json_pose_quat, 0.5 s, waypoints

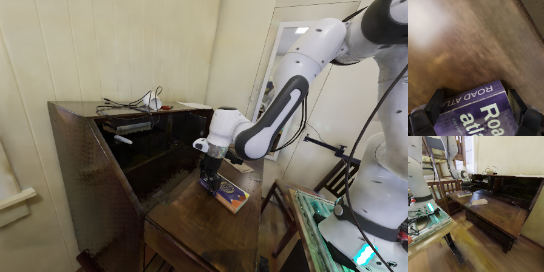R 504 40 2, 6 -1 -100, 73 -69 5, 85. Camera 391 488 385, 32 -89 -32, -91 -38 17
{"arm": {"position": [0.504, 0.040, 0.002], "rotation": [0.015, 0.918, 0.396, 0.026], "gripper": 0.085}}

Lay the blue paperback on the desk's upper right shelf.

{"arm": {"position": [0.432, 0.025, 0.003], "rotation": [0.010, 0.894, 0.447, 0.006], "gripper": 0.084}}
